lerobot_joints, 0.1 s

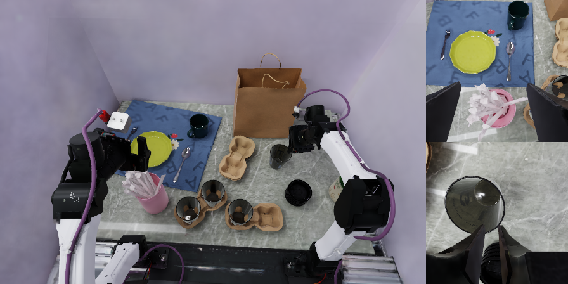R joints 4 102 85 -47 -10 -3, 400 -251 134, 44 20 -88, 19 -97 -13, 20. L joints 4 51 80 -56 12 6, 238 288 351, 89 -16 -44, -17 -99 1, 87. Camera -120 39 935, 56 3 -83, 5 -100 0
{"right_j1.pos": 3.6, "right_j2.pos": 102.2, "right_j3.pos": 85.4, "right_j4.pos": -46.7, "right_j5.pos": -10.0, "right_j6.pos": -2.6, "right_grip.pos": 22, "left_j1.pos": 3.7, "left_j2.pos": 51.1, "left_j3.pos": 79.6, "left_j4.pos": -55.8, "left_j5.pos": 12.2, "left_j6.pos": 6.0, "left_grip.pos": 99}

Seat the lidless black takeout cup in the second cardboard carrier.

{"right_j1.pos": 2.8, "right_j2.pos": 104.3, "right_j3.pos": 87.2, "right_j4.pos": -45.2, "right_j5.pos": -11.5, "right_j6.pos": -3.9, "right_grip.pos": 23, "left_j1.pos": 3.7, "left_j2.pos": 51.1, "left_j3.pos": 79.6, "left_j4.pos": -55.8, "left_j5.pos": 12.2, "left_j6.pos": 6.0, "left_grip.pos": 100}
